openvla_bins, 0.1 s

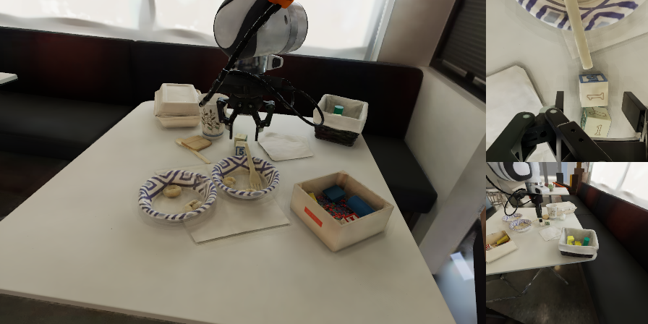R 2 -67 750, -5 85 52, -100 -8 4, 62. Camera 397, 6 -84 -53

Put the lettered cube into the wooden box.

128 128 128 128 128 128 178
